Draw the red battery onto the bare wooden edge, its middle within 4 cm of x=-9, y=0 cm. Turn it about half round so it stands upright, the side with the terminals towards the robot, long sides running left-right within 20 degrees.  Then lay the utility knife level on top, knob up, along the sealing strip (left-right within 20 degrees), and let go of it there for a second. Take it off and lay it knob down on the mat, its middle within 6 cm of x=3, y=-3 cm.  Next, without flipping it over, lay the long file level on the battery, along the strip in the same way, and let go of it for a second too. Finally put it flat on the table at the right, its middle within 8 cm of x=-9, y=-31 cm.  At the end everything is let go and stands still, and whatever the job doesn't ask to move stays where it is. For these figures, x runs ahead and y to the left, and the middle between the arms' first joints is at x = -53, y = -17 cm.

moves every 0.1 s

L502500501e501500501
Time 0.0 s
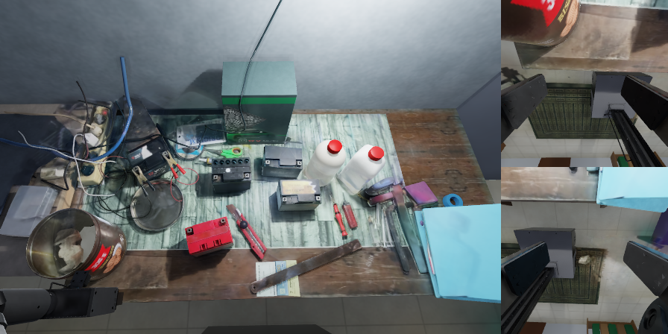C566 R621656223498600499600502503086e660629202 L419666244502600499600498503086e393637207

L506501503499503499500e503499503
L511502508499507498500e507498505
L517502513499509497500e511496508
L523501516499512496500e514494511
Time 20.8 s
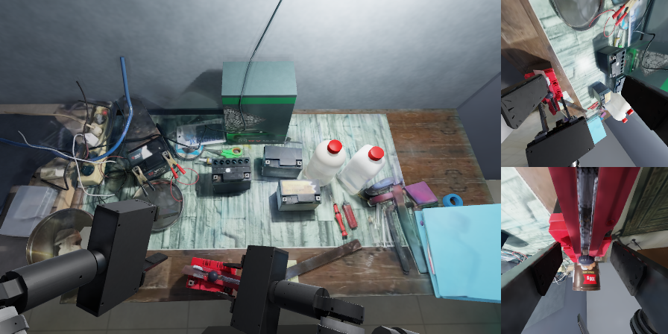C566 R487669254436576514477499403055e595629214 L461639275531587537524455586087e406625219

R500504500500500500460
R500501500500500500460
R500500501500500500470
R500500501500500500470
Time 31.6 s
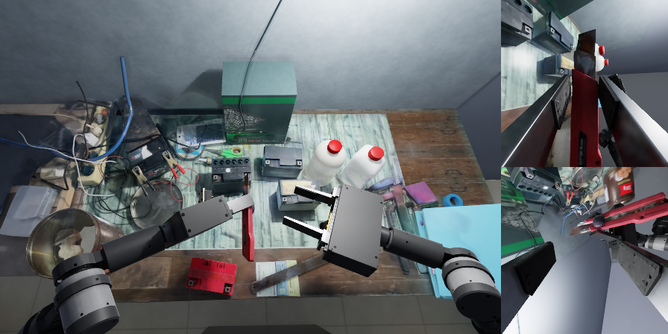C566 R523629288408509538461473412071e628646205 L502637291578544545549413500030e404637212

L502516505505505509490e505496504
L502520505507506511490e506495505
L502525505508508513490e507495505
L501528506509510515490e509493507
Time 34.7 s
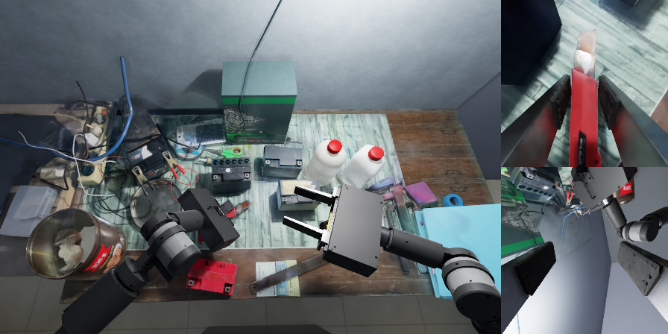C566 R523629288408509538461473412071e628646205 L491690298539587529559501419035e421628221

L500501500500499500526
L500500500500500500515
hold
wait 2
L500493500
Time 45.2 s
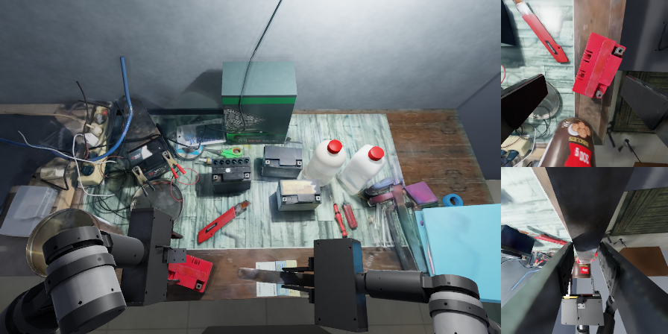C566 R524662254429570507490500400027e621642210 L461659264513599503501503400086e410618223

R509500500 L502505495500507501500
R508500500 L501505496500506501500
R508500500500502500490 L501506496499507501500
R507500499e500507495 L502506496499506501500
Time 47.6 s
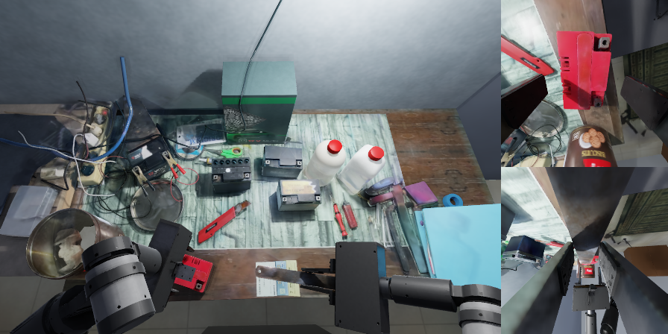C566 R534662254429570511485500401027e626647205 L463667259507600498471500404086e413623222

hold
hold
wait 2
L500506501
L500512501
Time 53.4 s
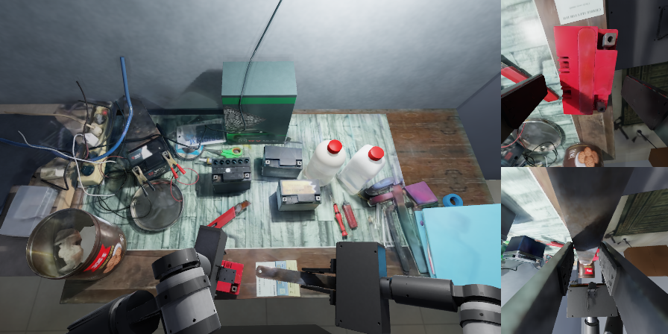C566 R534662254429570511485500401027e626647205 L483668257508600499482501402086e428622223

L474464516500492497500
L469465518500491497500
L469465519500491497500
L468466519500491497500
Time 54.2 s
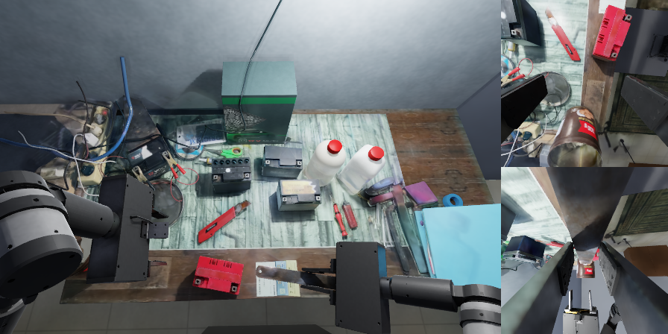C566 R534662254429570511485500401027e626647205 L457639273517598502508501400086e415604226

L496495503e504500500
hold
hold
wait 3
R492500500499501500490e496499502
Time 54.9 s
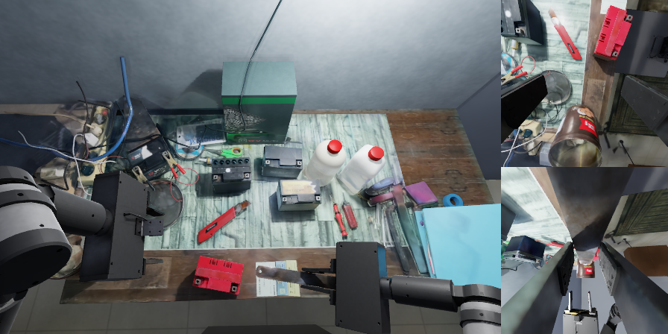C566 R534662254429570511484499401027e625646206 L456638273518598503509501400086e416604226

R469500500497500501490e484492509
R442500501496499502490e470484516
R423501500496500502490e458476519
R417503499497501500490e452469518
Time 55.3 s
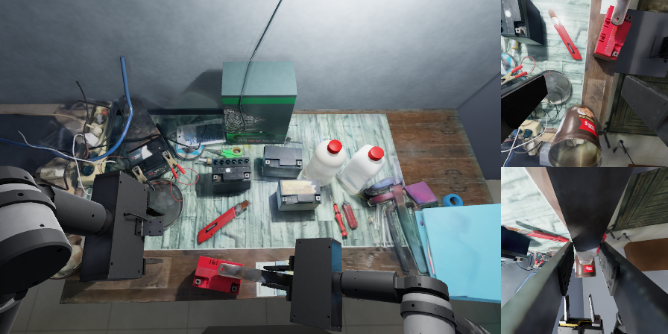C566 R508663255428569508483493402027e612639212 L456638273518598503509501400086e416604226

R419504501499503499490e448464515
R428503505502505499490e450464508
R442501509505505498490e455467502
R458498510506504499490e465474499
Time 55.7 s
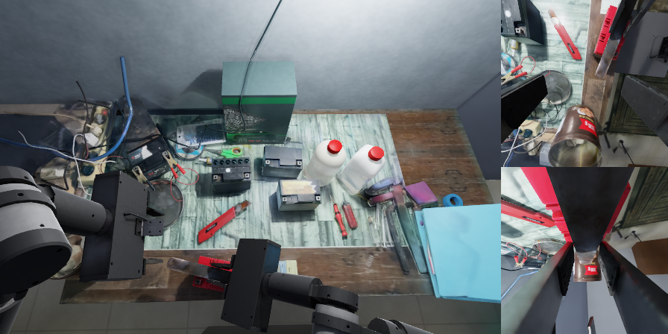C566 R479665257430570515476497403027e593625215 L456638273518598503509501400086e416604226

R477497507504503500490e480485498
R492499502e492494499
hold
hold
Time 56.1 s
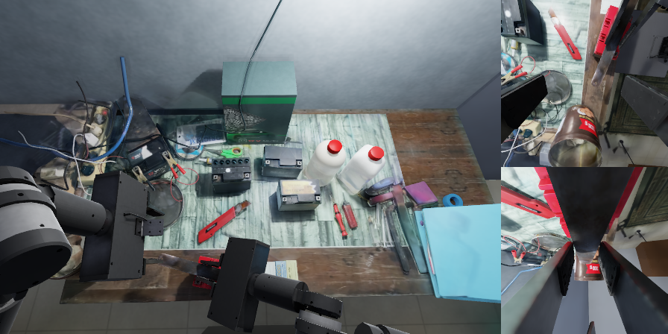C566 R475664258431570518475500403027e588622215 L456638273518598503509501400086e416604226

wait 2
R500505500
R499511500500499499490
R500509500
R500506499
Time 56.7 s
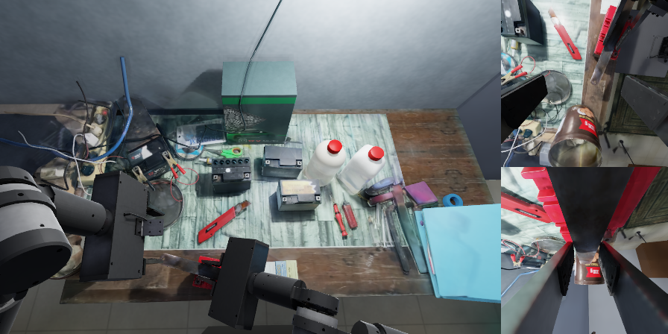C566 R475667259431570517475500403027e588623214 L456638273518598503509501400086e416604226

R500507500
R500506500
R500505500
R500503500500500500522
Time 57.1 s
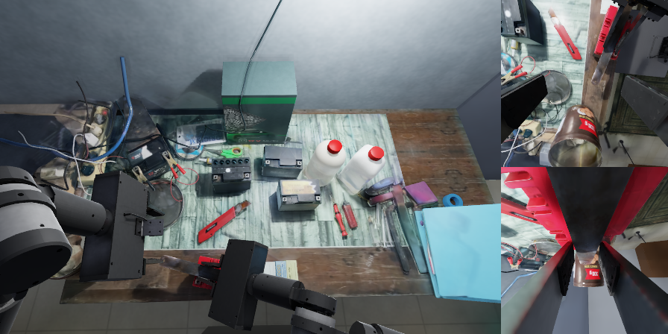C566 R475670258431570517475499403032e588624214 L456638273518598503509501400086e416604226

R500501500500500500522
R500501500500500500511
hold
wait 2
R504494499
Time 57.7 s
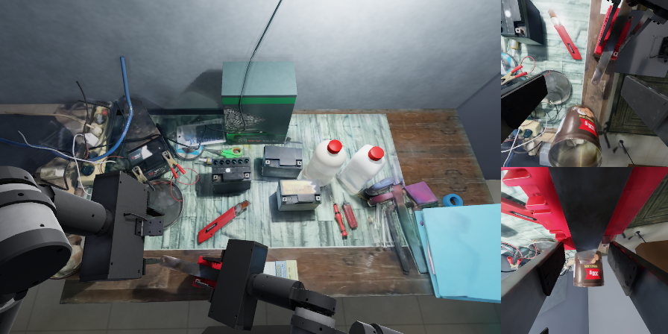C566 R475669258431570517476499403048e589624214 L456638273518598503509501400086e416604226

R508487498
R515486497
R521487496e519510503
R515492498e512510500
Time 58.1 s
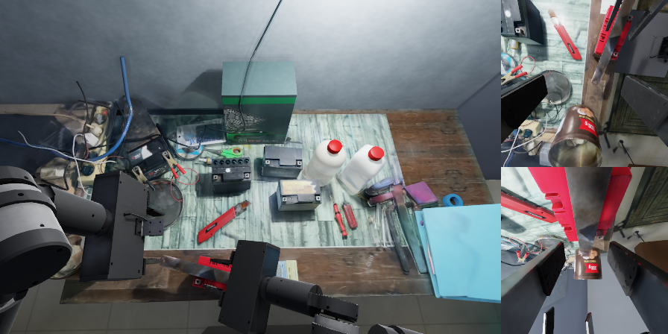C566 R481663257431570517476500403048e594625216 L456638273518598503509501400086e416604226

R507497499
R504498499
R504498499
R503498499
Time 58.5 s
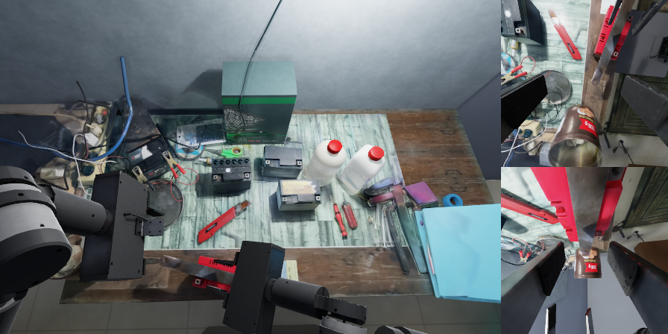C566 R483662256430570517476500403048e596626216 L456638273518598503509501400086e416604226

R503499499
R503499499e500506497
R503499500e499507497
hold
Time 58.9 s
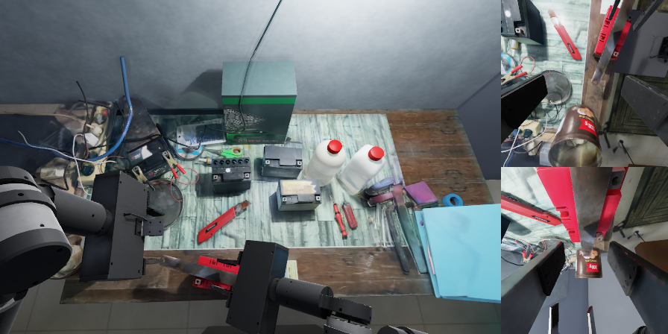C566 R485662256431570517475499403048e596628215 L456638273518598503509501400086e416604226

R501499499
R502499499
R502499499
R502499500
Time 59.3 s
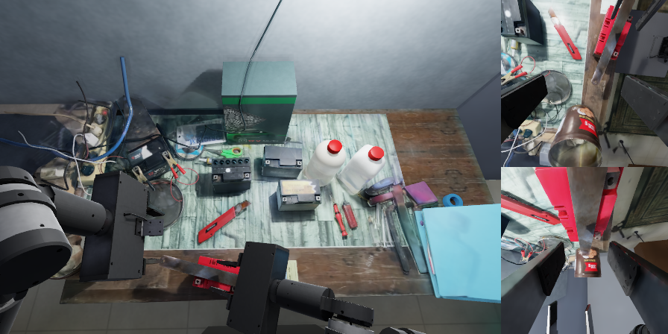C566 R485661255431570517476500403048e597628215 L456638273518598503509501400086e416604226

R502499500
R502499499
R502499499
R502499500
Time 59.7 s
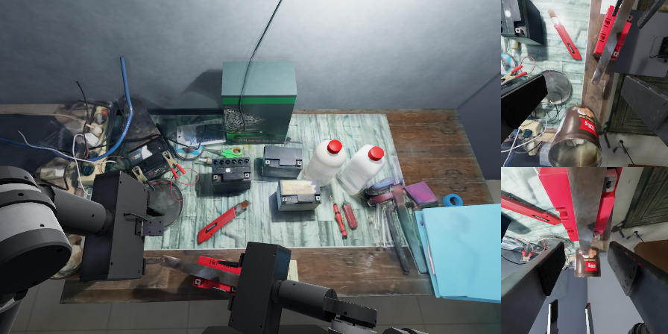C566 R486660255431570517476500403048e598628215 L456638273518598503509501400086e416604226

R502499500
Re499505497
Re498505497
hold
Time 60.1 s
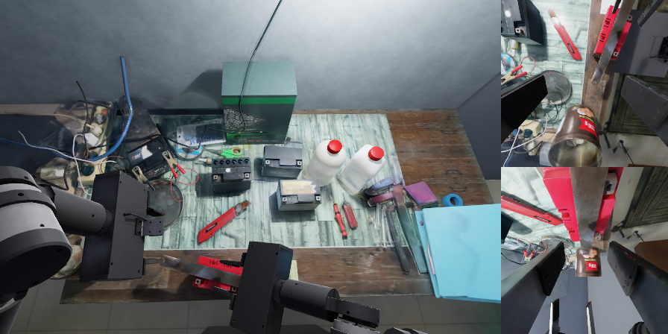C566 R486660255431570517475500403048e598629215 L456638273518598503509501400086e416604226

hold
hold
R500506499
R501513499
R501514499
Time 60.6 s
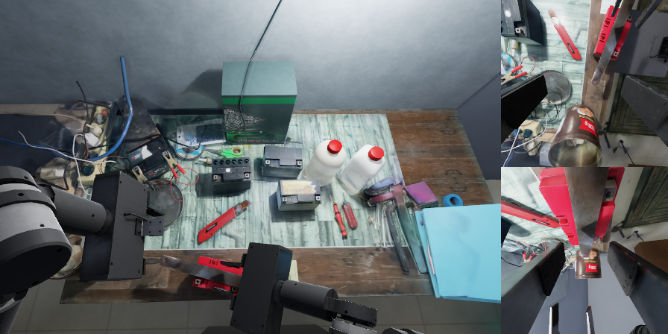C566 R486663255430570517475499403048e598631214 L456638273518598503509501400086e416604226

R500513500
R500513500
R500511500
R500508500
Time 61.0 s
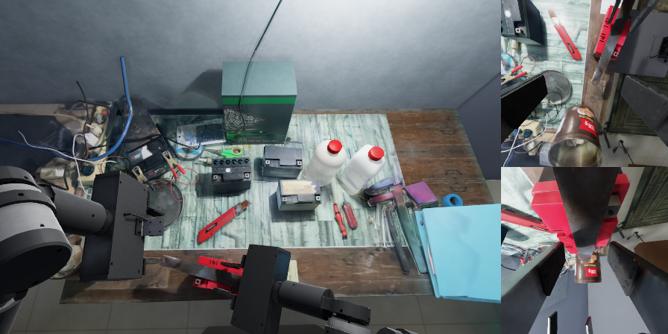C566 R486668255430570517475499403048e598633213 L456638273518598503509501400086e416604226

R500506500
R500505500
R500503500500499501460
R500501500500499501460
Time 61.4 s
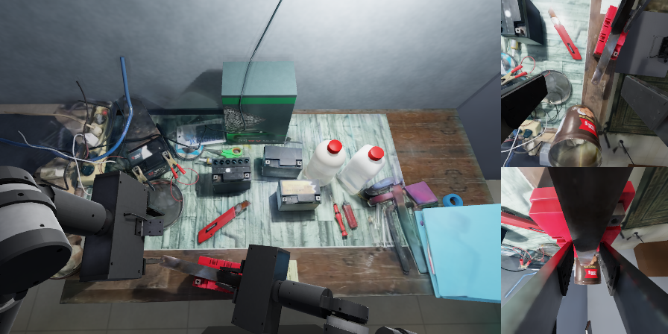C566 R486669255430569517476500403027e598634212 L456638273518598503509501400086e416604226

R500500500500500500474
R500500500500500500474
R500500500500500500474
R500494500
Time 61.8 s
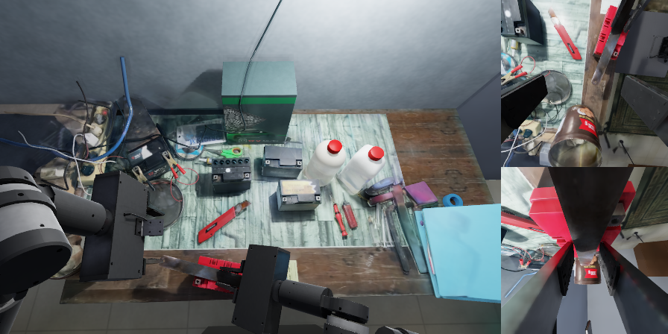C566 R486669255430569517476500403027e599634212 L456638273518598503509501400086e416604226

R500488500
R505483500500501500490
R510479501500503500490
R523476503500505500490
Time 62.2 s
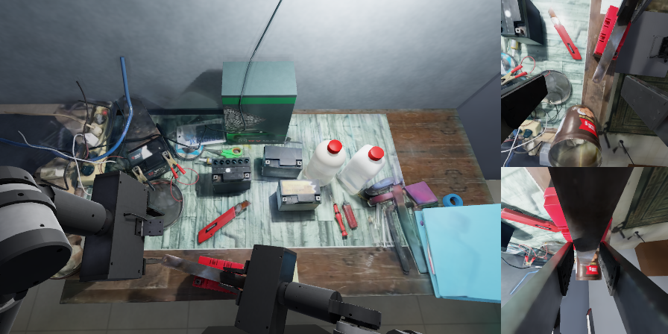C566 R490663254431570518473499404027e601632214 L456638273518598503509501400086e416604226

R535475505501507500490
R540475506501508500490
R541474506500509500490
R541473506500509500490
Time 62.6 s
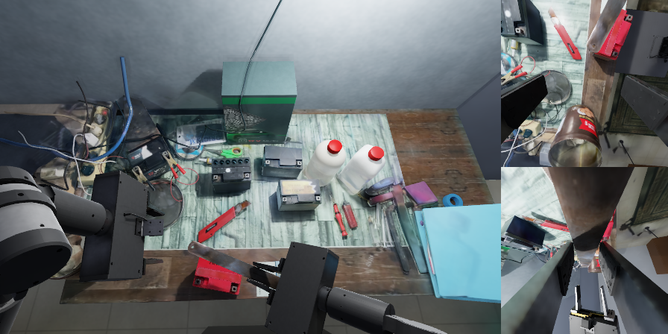C566 R507651257434570527461499408027e612632216 L456638273518598503509501400086e416604226

R541472506501508500490e515503499
R523485504501505500490e504505498
R504497501
hold
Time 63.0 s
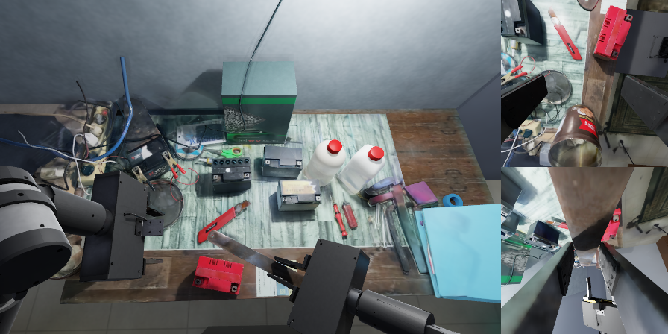C566 R516646258436570532456500410027e615633216 L456638273518598503509501400086e416604226

hold
hold
hold
R505505502e505503498
R518519508499499501490e517514492
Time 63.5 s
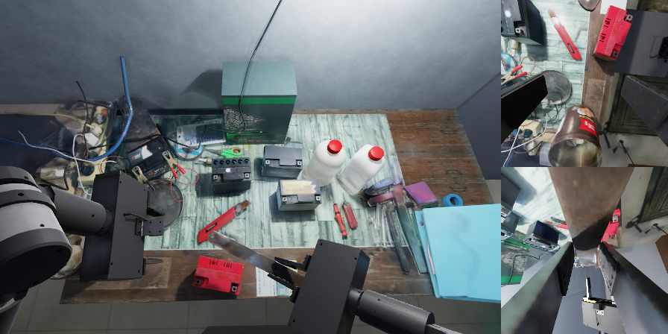C566 R517648259435570531456500410027e618635214 L456638273518598503509501400086e416604226

R536538513497499502490e532526481
R551552513497500502490e543533471
R562561511e549533462
R566562505500501499490e549528457
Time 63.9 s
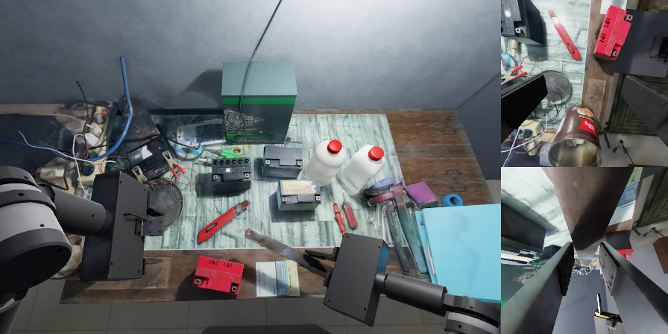C566 R540670264434569529457498410027e635647202 L456638273518598503509501400086e416604226

R564557499501502498490e545521456
R553545495e535513463
R533527495500501499490e521506477
R512510498e507501492
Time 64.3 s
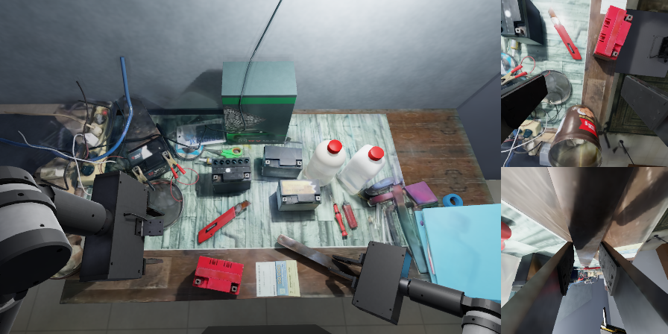C566 R559686263436570531456499410027e648652188 L456638273518598503509501400086e416604226

hold
hold
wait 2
R500506500
R499512499
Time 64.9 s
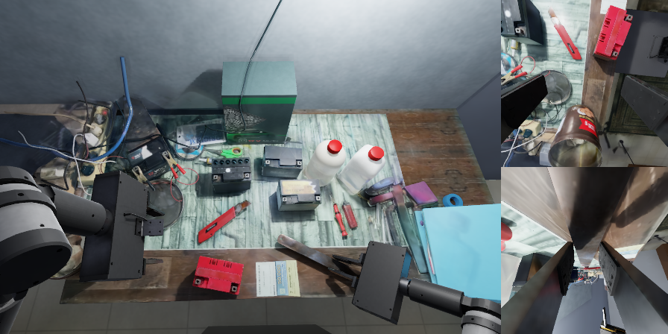C566 R559687263436570531456500410027e649653188 L456638273518598502509501400086e416604226

R499509499
R500507500
R500508500
R500507500
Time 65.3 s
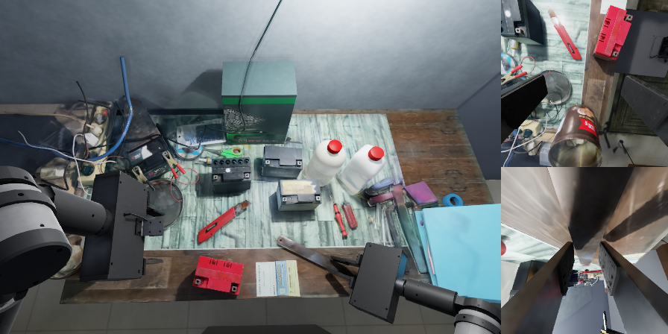C566 R559691262436570531456499410027e648654186 L456638273518598502509501400086e416604226

R500506500
R500503500500500499530
R499500500500500499530
R500500500500500500516
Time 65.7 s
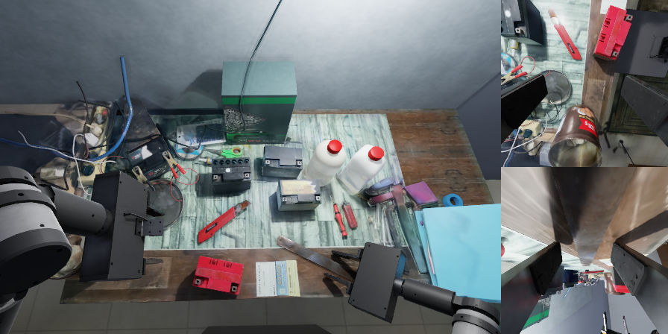C566 R559692263436570532456500410056e648654186 L456638273518598502509501400086e416604226

hold
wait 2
R500495499
R500490499
R501484500
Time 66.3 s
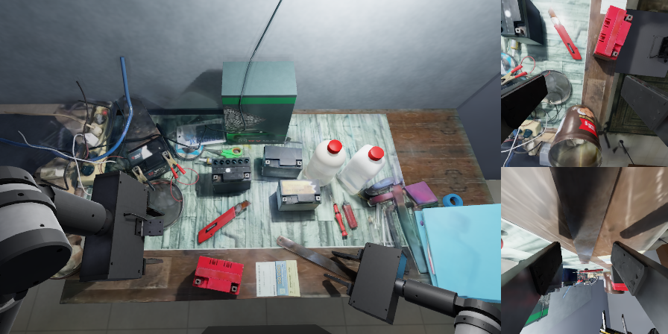C566 R558689262436570531456500410056e648653187 L456638273518598502509501400086e416604226

R503481499
R509474496
R515468493
R520465492
